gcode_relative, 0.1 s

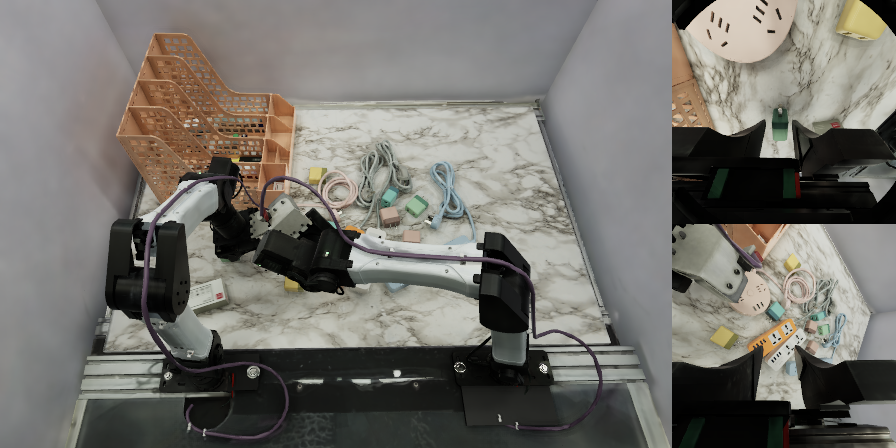R 225 67 166, 79 8 -61, 45 -74 49, 50. L 276 272 44, 1 -24 -97, -99 -11 2, 44. Camera -180 46 948, 50 -1 -87, -2 -100 0

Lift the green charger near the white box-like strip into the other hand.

T1 G91 G1 X0.0 Y0.0 Z0.0 A0.0 B0.0 C0.0 S49.8
T2 G91 G1 X0.0 Y0.1 Z-2.2 A0.0 B0.0 C0.0 S42.8
